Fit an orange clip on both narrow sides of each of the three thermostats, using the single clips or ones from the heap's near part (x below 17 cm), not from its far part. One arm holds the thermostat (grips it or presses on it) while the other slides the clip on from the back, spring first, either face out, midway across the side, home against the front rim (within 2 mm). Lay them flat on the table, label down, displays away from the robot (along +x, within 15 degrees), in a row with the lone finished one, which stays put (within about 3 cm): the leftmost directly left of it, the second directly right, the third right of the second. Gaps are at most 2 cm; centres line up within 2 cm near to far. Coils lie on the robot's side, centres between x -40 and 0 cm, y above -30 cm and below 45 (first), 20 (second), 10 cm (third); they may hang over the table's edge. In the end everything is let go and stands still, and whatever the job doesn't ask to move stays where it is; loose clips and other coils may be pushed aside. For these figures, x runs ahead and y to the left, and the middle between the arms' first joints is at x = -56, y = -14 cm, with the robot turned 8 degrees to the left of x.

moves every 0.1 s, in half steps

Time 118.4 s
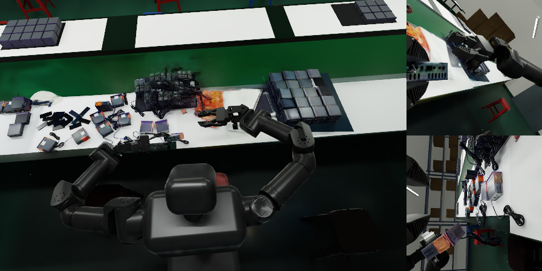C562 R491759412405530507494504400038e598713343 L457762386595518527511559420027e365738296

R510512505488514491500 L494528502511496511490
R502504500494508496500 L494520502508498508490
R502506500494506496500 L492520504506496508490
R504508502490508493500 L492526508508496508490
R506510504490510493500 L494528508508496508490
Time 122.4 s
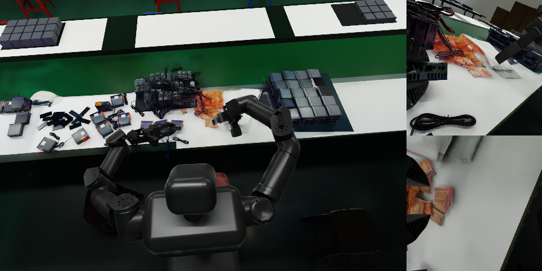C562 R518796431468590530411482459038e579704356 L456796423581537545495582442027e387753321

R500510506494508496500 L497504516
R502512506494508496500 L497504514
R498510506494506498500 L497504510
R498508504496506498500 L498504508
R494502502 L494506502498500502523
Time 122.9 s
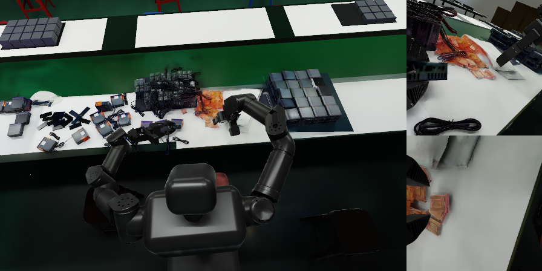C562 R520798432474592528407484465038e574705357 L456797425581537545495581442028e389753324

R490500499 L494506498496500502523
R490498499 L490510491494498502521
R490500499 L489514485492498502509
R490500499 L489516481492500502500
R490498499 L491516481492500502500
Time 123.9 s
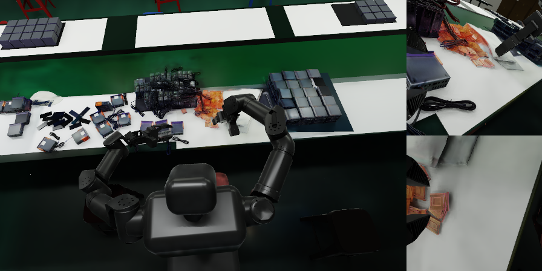C562 R519798432474592528408484466038e574705358 L452798417579545542492575435049e381751317

L493480484495500512494
L493478488495500512500
L495476488495500510500
L496484494498498506500
L496484498498498506494
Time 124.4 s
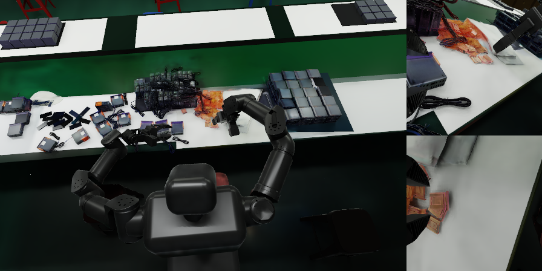C562 R519798432473592528408484465038e574705358 L452793414575553540486572432043e376747313

L496484498498498508494
L496480500498498506500
L496482500498500506500
L496484502
L496486502498498504500
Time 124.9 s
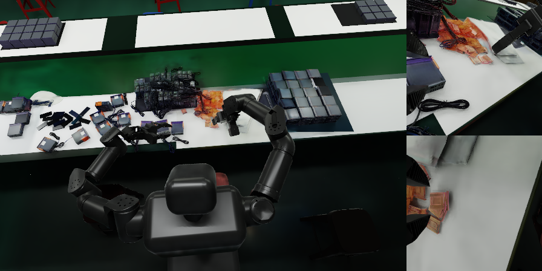C562 R519798432473592528408484465038e574705358 L452788414572557539482570431039e375745313

L494490500498498506500
L496488502
L496490502500498504500
L496494502
L496494500498498504500
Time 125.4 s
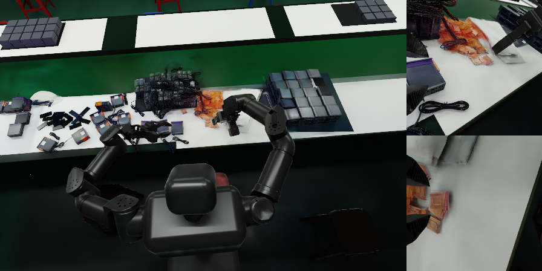C562 R519798432473592528408484465038e574705358 L452786414570559539481569431039e374743313

L496496502
L498492502
L496494502
L496496502500500502500
L494498502
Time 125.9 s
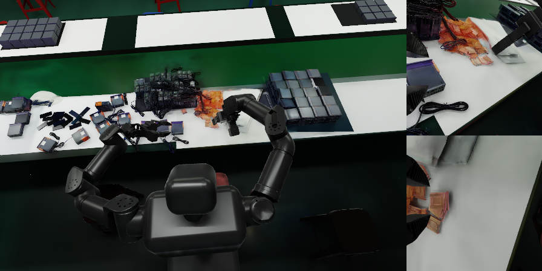C562 R519798432473592528408484465038e574705358 L451784414570560539480569430039e373742313

L496496502498498504500
L496496502
L498494502
L496498502
L496496502500498502500
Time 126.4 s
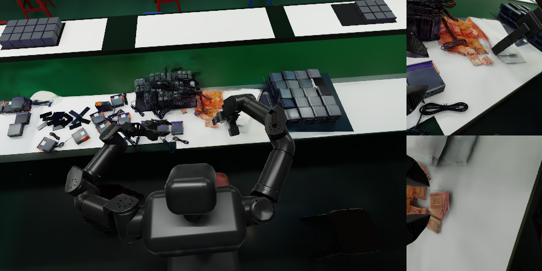C562 R519798432473592528408484465038e574705358 L452782414569562539479568430039e373742313

L494496502
L494496502500500504500
L496498504
L496500504
L496504502
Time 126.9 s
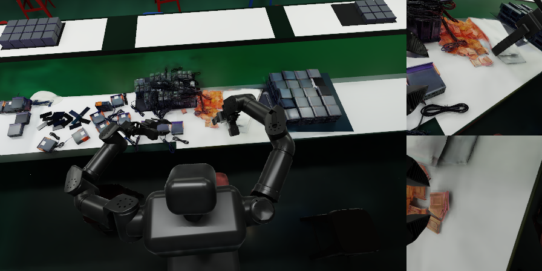C562 R519798432473592528408484465038e574705358 L451781414568563539478568430039e373741314

L496506502
L496506502
L496504502
L496504500
L498504500
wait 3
L496500504498496498500
L494500508498492496500
L489498513496484492500
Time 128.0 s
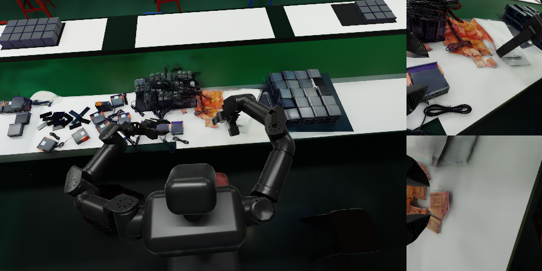C562 R519798432473592528408484465038e574705358 L450782416566562541482567428039e373741313

L487496517497480490500
L487496519497480490500
L487498519495478490500
L485498519495478490500
L485496519497478490500
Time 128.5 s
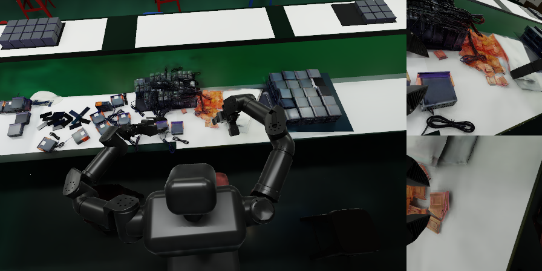C562 R519798432473592528408484465038e574705358 L445782421562558552504564424039e372742311

L485496519497478490500
L487496517495480488500
L485496519495478488500
L485496521497478490500
L487496519497480490500
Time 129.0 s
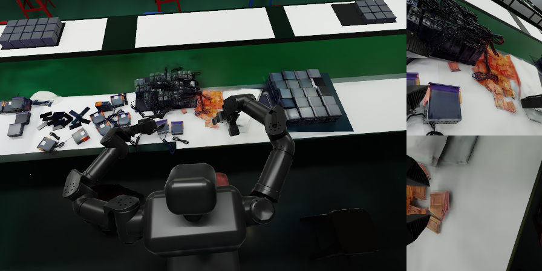C562 R519798432473592528408484465038e574705358 L440782427556555562526560424039e372743309

L487496519495478490500
L487496521495478490500
L491494520497480490500
L487496521495478490500
L489496521495478488500
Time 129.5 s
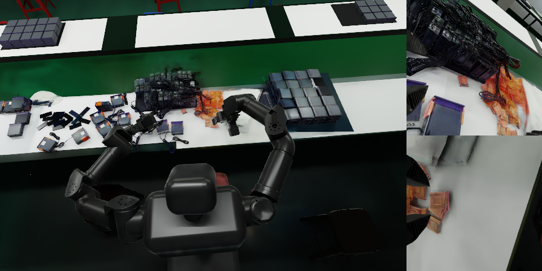C562 R519798432473592528408484465038e574705358 L435782433546554570546553429039e373745310

L489494521497480488500
L487496519495480490500
L485496521495478490500
L487494521497478490500
L487496521495480490500
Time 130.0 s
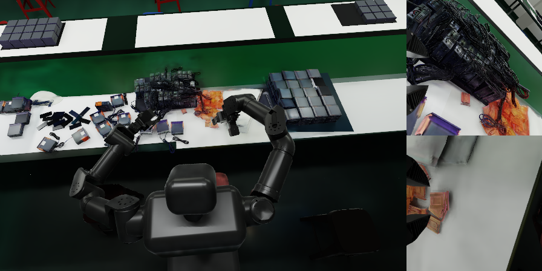C562 R519798432473592528408484465038e574705358 L431782438536554576564544438039e376748313

L487496521495480490500
L483494523495478490500
L483494523495478488500
L483492525497478488500
L483494523497478490500
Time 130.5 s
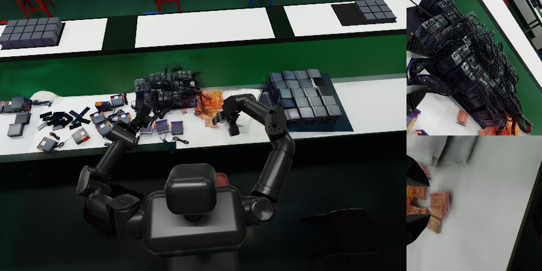C562 R519798432473592528408484465038e574705358 L426782443526555579579535450039e381751317

L485496523495478490500
L485494523495478488500
L483492523495478488500
L481494523495478490500
L483494525497478490500
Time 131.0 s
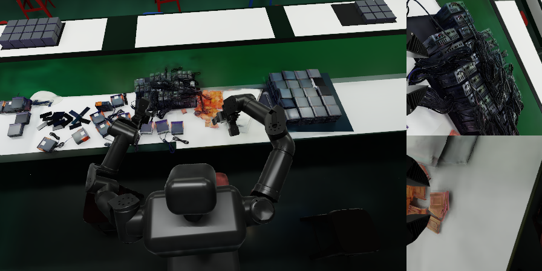C562 R519798432473592528408484465038e574705358 L422782449514558580591525466039e388754323

L485494525497478488500
L483494523495480488500
L483492523495480488500
L489492515498486492500
L493496512496488494500
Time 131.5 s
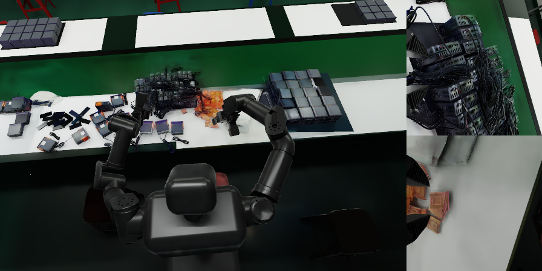C562 R519798432473592528408484465038e574705358 L418782453506560580597516481039e396755328

L487498515494484492500
L493494516498488492500
L491494514498488492500
L491496514496486492500
L491494514496488494500
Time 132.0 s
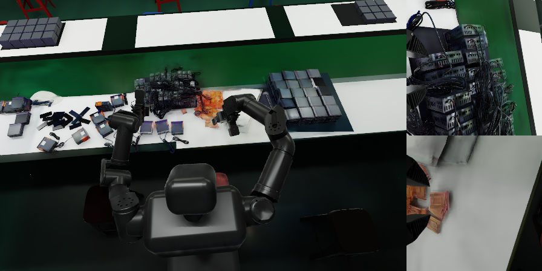C562 R519798432473592528408484465038e574705358 L415782456500562578599511491039e401755332

L493494510498492496500
L495496510500492494500
L495498510498490494500
L495496512498490494500
L495494512498492494500
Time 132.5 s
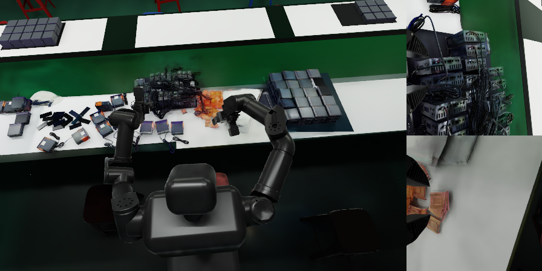C562 R519798432473592528408484465038e574705358 L413782459496564577600507500039e405754335

L495496510498494496500
L498496506
L498496506500494496500
L496496508498492496500
L498496508498492494500
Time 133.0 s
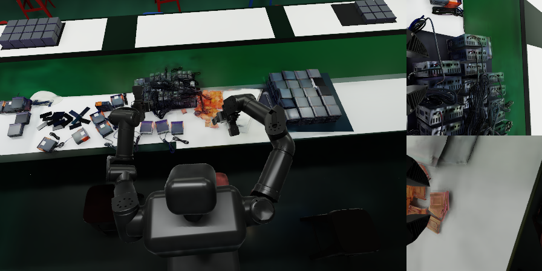C562 R519798432473592528408484465038e574705358 L412782460493565575600504505039e407753337

L494494508500492496500e500488508
L496496508498494496500e496486508
L494496508498494498500
L495494510500494496500
L497496510500494494500
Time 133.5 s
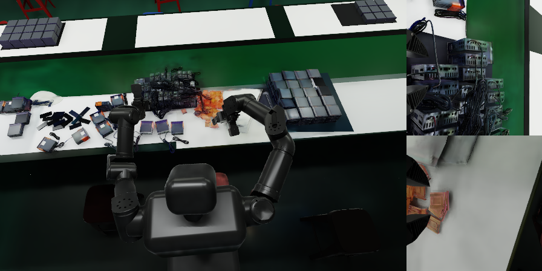C562 R519798432473592528408484465038e574705358 L411782462491567574599502511039e408751339

L496494508500494496500
L500494504
L502496502
L502496502
L502496502
L502496502
L502496502
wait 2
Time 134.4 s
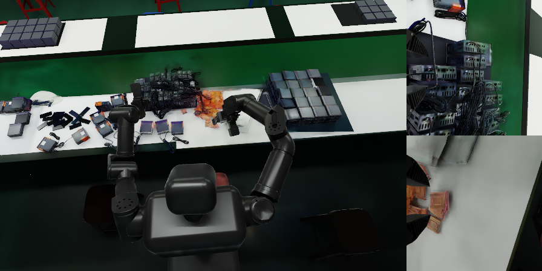C562 R519798432473592528408484465038e574705358 L410781463490567574599500514039e409750340

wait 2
R500502500 L500502506
R498504502 L499504512
R498506502 L499506520
R498510502498498500500 L499506524
R500510502 L497508524
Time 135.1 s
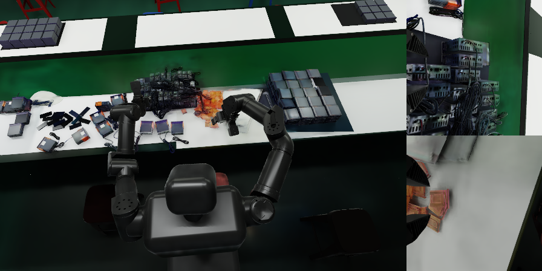C562 R518799432472592527408483465038e573706358 L410782467490567574599499514039e410746342

R502512502 L497508524
R502512502 L497510524
R500512502498500498500 L497508524
R500510502 L497512520
R502512500 L497514516e503472512
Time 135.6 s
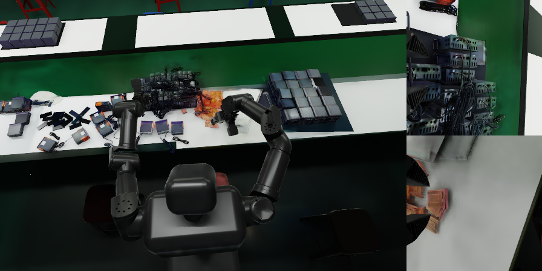C562 R517801433473593527408483465038e571707359 L410784473491567574599499514039e413740346

R502512500 L497514510e500480508
R502512502498500498500 L490510503
R500510502 L496514502
R502510502 L498520500
R502512502 L500516498
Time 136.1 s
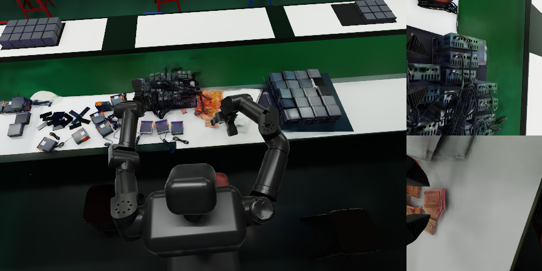C562 R517803433473593526408483465038e569708359 L409787474490566574599499514039e413738347

R500512502 L500512498
R500512500 L492508498500500496500
R502510502 L486506497500500492500
R502508502 L482506497500500492500
R500508502 L486506497500500492500
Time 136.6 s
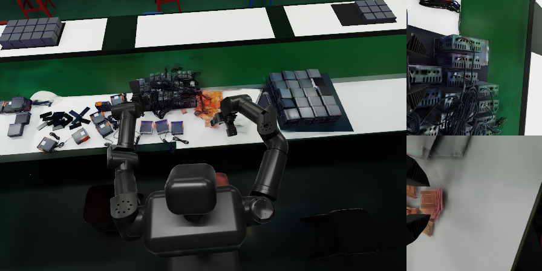C562 R516805433473593526408483465038e568709360 L407788474494566574599494513039e412738347

R500508502 L486510495501500490500
R502508502 L488510495500500492500
R502508502 L490512495498500494500
R502508502 L492516496498500494500
R502508502 L490516495
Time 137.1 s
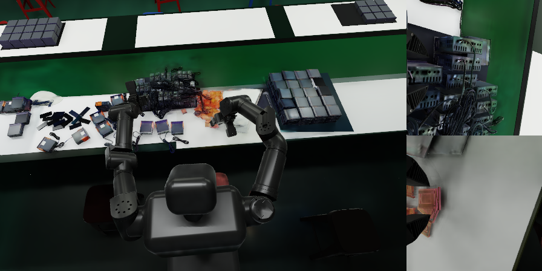C562 R516806434473593526408483465038e567710360 L406789474499566575598487513039e411738346

R502506502 L490518493498498496500
R502506502 L492520494
R502504502 L490520491498500496500
R502504502 L492522492e488498497
R502506500 L492524492496500498500e490496497
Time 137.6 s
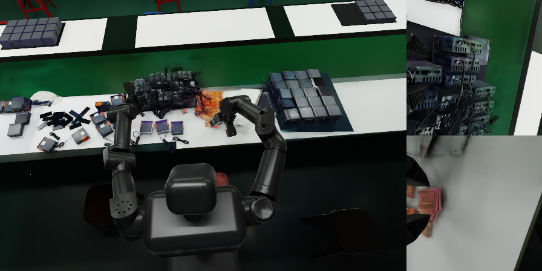C562 R516807434473593526408483465038e566710360 L406789475502564577598482513039e409738346

R502506500 L491526489496500500500
R500504500 L493526488
R500504502 L493526488
R500506502 L493526488
R502506500 L495524488494500502492
